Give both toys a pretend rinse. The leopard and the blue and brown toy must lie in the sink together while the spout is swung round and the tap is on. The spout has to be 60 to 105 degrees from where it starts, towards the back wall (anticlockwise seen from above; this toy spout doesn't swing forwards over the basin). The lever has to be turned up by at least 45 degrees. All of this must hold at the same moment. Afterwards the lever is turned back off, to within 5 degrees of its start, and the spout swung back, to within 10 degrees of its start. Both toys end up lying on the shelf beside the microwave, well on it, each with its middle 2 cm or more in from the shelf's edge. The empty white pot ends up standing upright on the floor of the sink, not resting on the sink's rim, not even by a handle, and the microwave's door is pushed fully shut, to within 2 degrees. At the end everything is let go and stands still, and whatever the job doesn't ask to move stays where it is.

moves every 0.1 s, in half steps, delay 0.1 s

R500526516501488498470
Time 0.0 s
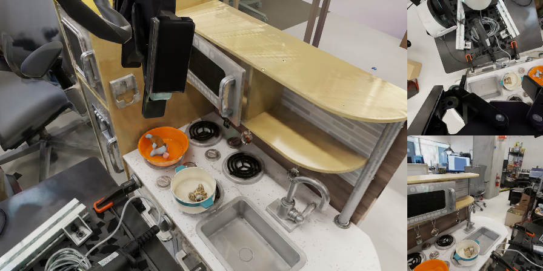C544 R483553320479598495461497592088e390483272

R498550532501478498470
R499570544501470496473
R499582552501464496484
R500586554503462495495
R501584549503462495500
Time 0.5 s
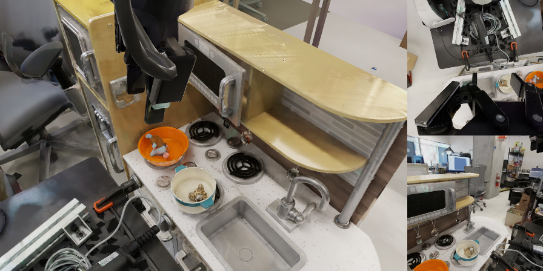C544 R482564327481598493448496585057e392482272

R502582547502462493500
R502582547502460493500
R504580547502462493500
R504580547502460493500
R504582548502460493500
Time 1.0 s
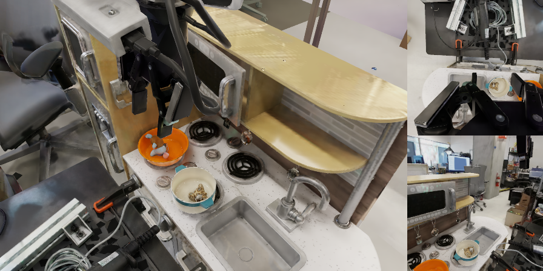C544 R481579337485598491430496571058e397481275

R504580548502460493500
R504582548502460493500
R505582550502460493500
R506580548502460493500
R506582548500460494500
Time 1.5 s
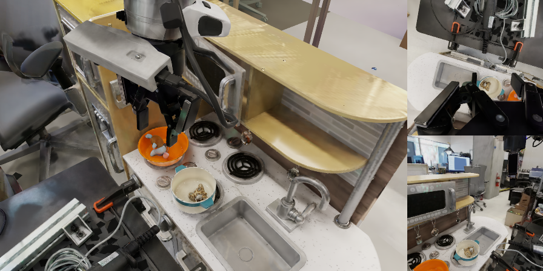C544 R481594346490599490415497553058e404480281

R505582550500460494500
R505580550502462493500
R506582552502460493500
R506584552502460493500
R506582552502460493500
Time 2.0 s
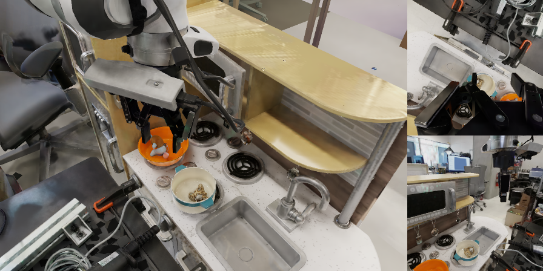C544 R480609356496599490406499533058e413480290

R506584552502460493500
R508584554502460493500
R507582552503460495500
R510584553503460495500
R515584556503460495500
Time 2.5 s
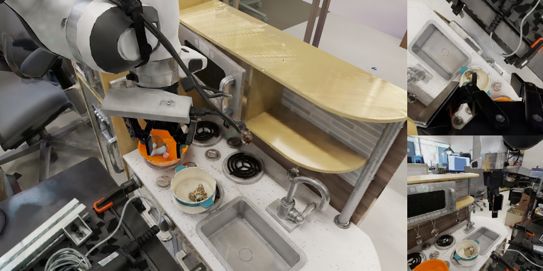C544 R480623363501600491401502513058e421482300

R519582555503462495500
R522584558503460495500
R524586558503460495500
R524584558503462495500
R525588557503460495500
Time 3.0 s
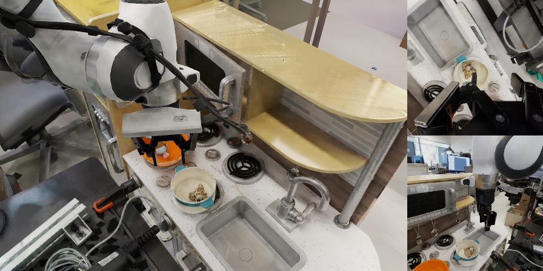C544 R481639372506600493401505488058e432489314

R527588557503460495500
R529584554503462495500
R528564542503472495500
R528554536503476495500
R529544530503478495500
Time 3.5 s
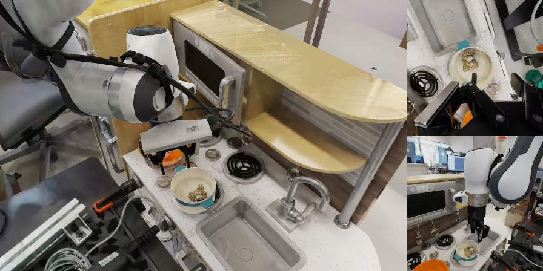C544 R483653379508600495405507469058e440497324

R528538528503480495500
R526532526503482495500
R523528523501484496500
R520524522501484496500
R520520520501486496500
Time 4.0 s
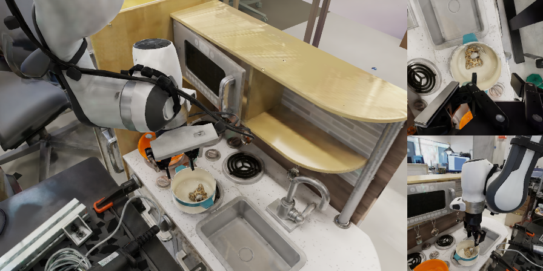C544 R485659382510599496408508461058e444502329

R519518518503486495500
R519518516503488497500
R518516514503488497500
R518512512501492498500
R517506510501494498500
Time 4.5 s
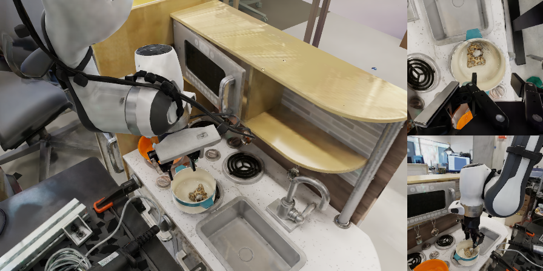C544 R486663384510599497410508457058e445505331

R515502509501494498500
R514500507501494498500
R514498507501494498500
R512498505
R512498505
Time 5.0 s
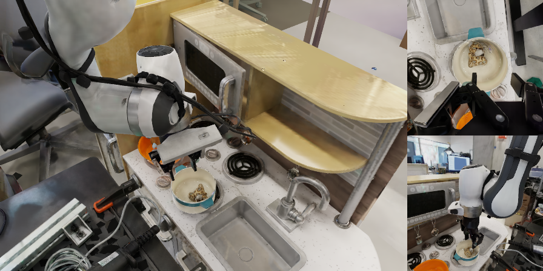C544 R487663385511599498411508455058e446505332

R507500502
R504502501
hold
hold
hold
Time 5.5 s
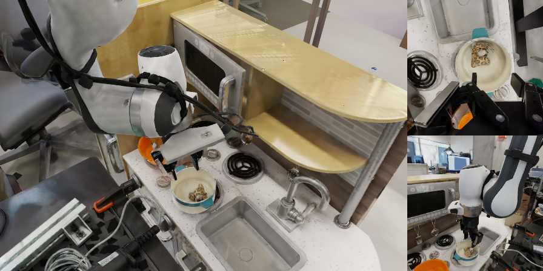C544 R488663385511599498412509454058e447507333

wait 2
R511526501
R523552502
R532570504
R533590502
R533600500
R525584500
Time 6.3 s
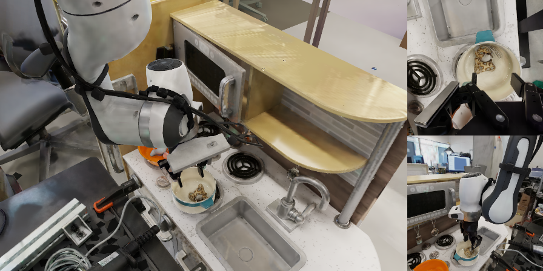C544 R492673384511599498412509454058e450513337

R521568501
R518554504
R514538505
R511530503
R509526502502502499486
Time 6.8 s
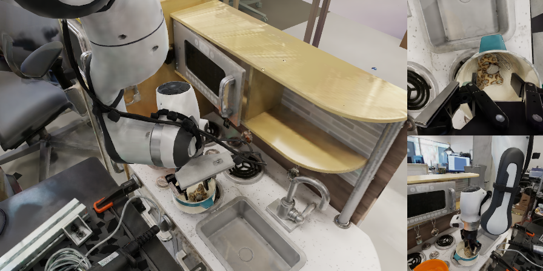C544 R495684384511599498412509454058e455523341

R509524502502502499486
R507522502502502499489
R504522501
R502516501
R501510502
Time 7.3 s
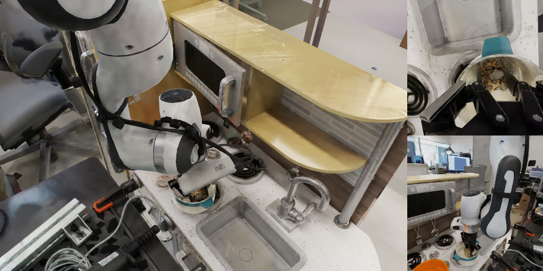C544 R496688384511599499412510454044e456526342

R501506502
hold
R500502500500502500460
R500502500500502500460
R498502501498502501460
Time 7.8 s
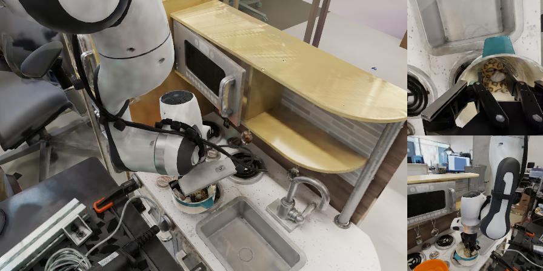C544 R496688384512599499412510454030e456527342

R498502499498502501469
R498500501498502501472
R498498501500502500472
R498498501500502500472
hold
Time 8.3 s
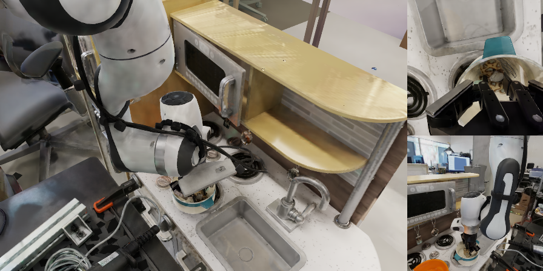C544 R496689384512599499411510455028e456527343

hold
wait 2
R496482501
R494464502
R485430504
R475396507
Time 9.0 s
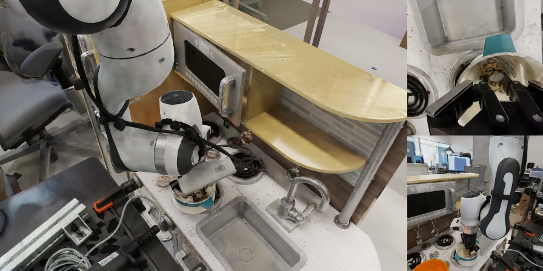C544 R496687385512599500411511455028e455525342

R464370503
R456356499
R462388489
R470424481
R477462475
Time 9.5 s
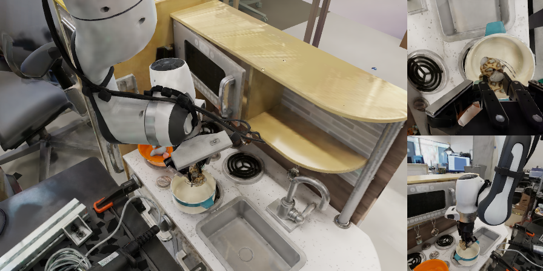C544 R493668389513599500412512454028e450513337

R483484475
R487494481
R490492484
R493490489
R496488493
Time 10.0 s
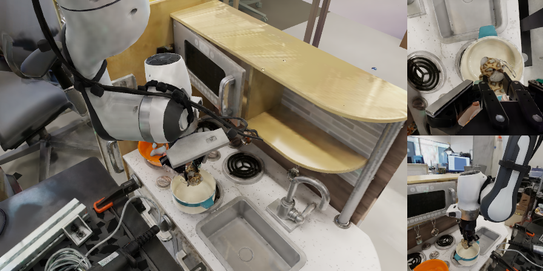C544 R491667386512599499411510455028e449510335

R497490497
R498494499
hold
hold
hold
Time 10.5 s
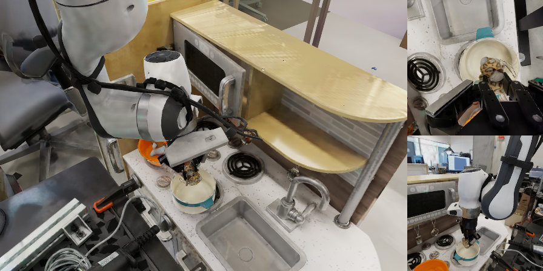C544 R490666386512599499411510456028e448509333

R502504501
R502504501
R502504501
R502504501500498500474
R502504501500498500474
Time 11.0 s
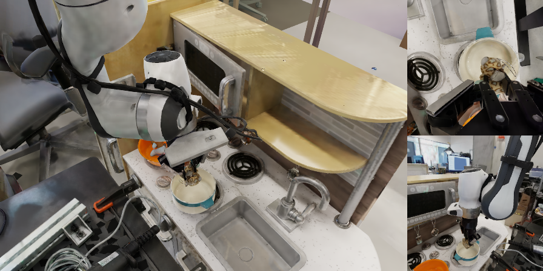C544 R490666386511599499411510455026e448509333

R502504501500500500474
R502504501
R509502473502516501490
R514502445504532501490
R537502428507546502490
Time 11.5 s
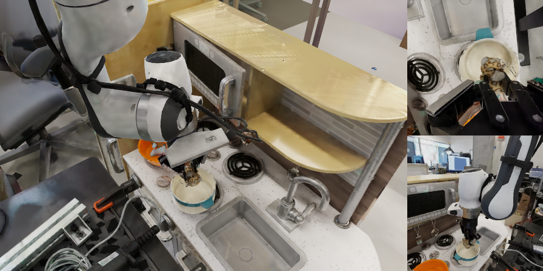C544 R491666383510599498409509459026e450509332

R555498428511552501490
R547492452510540499490
R556490462512540499490
R561490472513544501490
R551490482511538501490
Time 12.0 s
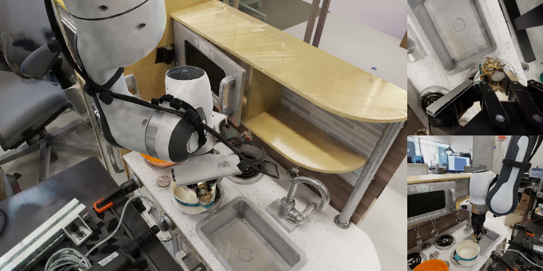C544 R501667371508600498402508484026e454509328

R563492481513540501490
R573496479510544499490
R560498484508538500490
R560514486509542502490
R559530489509548504490
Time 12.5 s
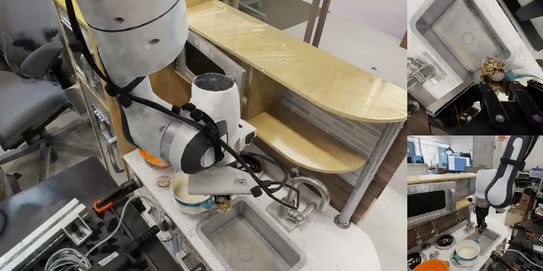C544 R513666365508600502401508507026e460510322

R556556493509554504490
R555578496509556504490
R545596505511556503490
R538608513511556501490
R529590517510544499490
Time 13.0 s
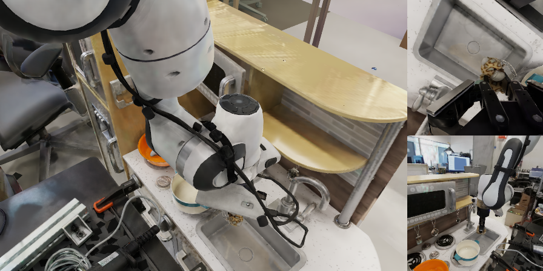C544 R521676362505600504408503538026e467518322

R528592520510540499490
R530594519510540497490
R531588517510538497490
R527588516507530496490
R522582515507520496490
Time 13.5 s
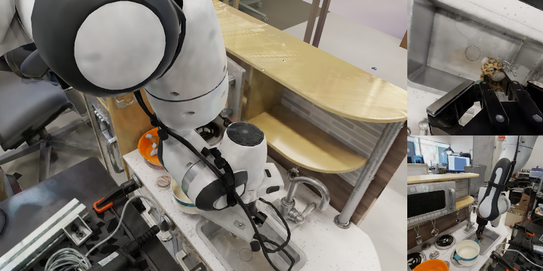C544 R523691362504600506418500557026e473531325

R519572516505514497490
R518560514505512497490
R518550514505510495490
R516538512505508495490
R513532511505508495490
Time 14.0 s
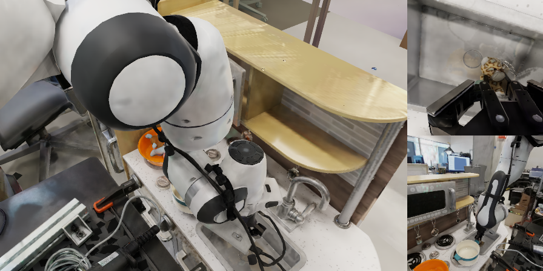C544 R524701363504600507420499560025e476540326

R513530511503506495490
R511528512503506495490
R511528510503506495490
R511528510503506495490
R511524510503506495490
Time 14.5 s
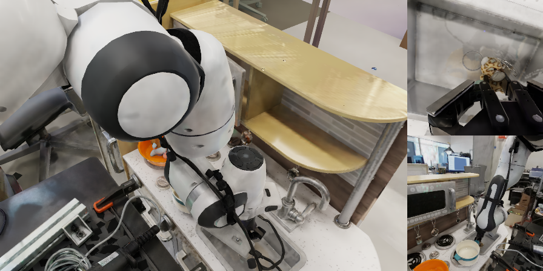C544 R524705363504600507420499561025e477544327

R511518510503504495528
R511512510503504495528
R508508508503504495528
R508508508503504495520
R508508508503504495510
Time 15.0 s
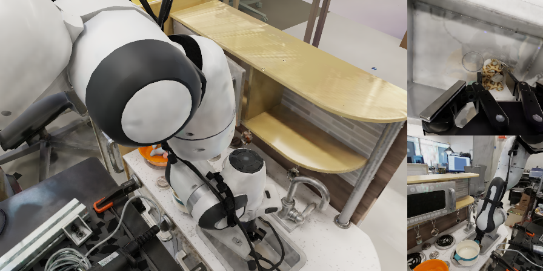C544 R525706363505600507421499561053e477546327

R506508507503504495500
R503506505
R501504502
hold
hold
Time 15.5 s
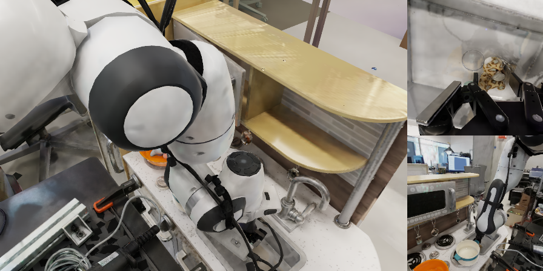C544 R525707364507599509422500563054e477547327

hold
hold
hold
hold
hold
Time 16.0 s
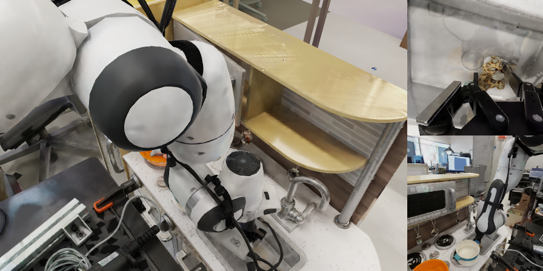C544 R525707364507599509422500562054e477547327

hold
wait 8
R498450501
R498404499
R482364494502490501500
R461338485503480503500
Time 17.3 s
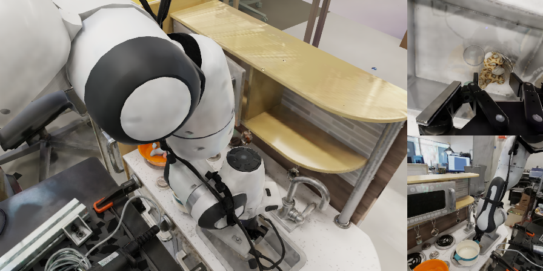C544 R527700365509599509421501562054e476540326

R436332476503468505500
R437376473502472508500
R428380469502466508500
R412396494504460507500
R392402520506450507500
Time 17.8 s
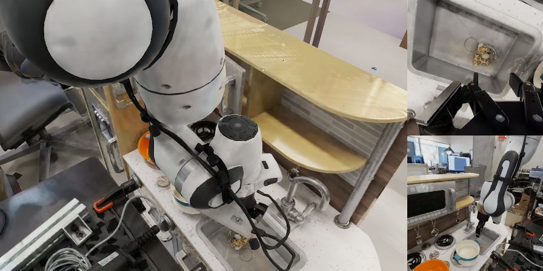C544 R519677364507599513413500549054e470520319

R391426541506452507500
R398450552505458505500
R409470555503462505500
R438484539503472503500
R445490543502472501500
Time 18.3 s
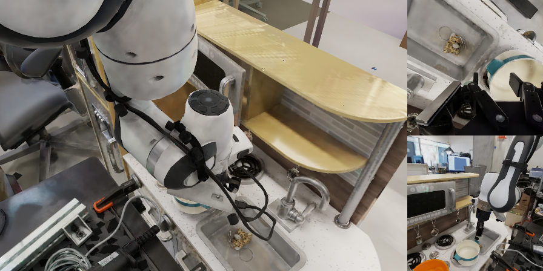C544 R501669374501598518404496527054e465512317

R446490547504472501500
R439488559504470499500
R451490550504474499500
R450490553504474499500
R447490557506472498500
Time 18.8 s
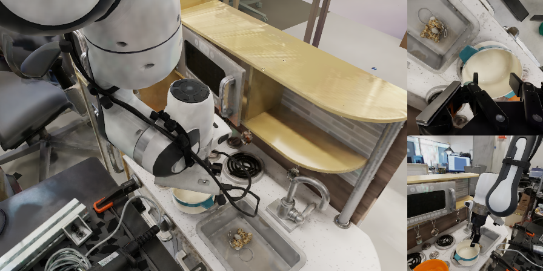C544 R491668383498598519401495514054e463511320

R440488563506470500500
R454490552506476498500
R452492554506474498500
R449494557506472498500
R443494567508470500500
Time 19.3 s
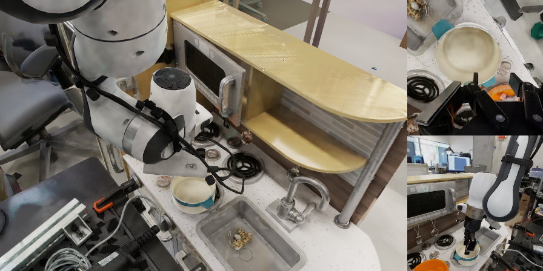C544 R480667392495598520400495500054e460511324

R457494557508476500500
R456496561508474500500
R456498567508472500500
R446500576508470500500
R459502565506476500500
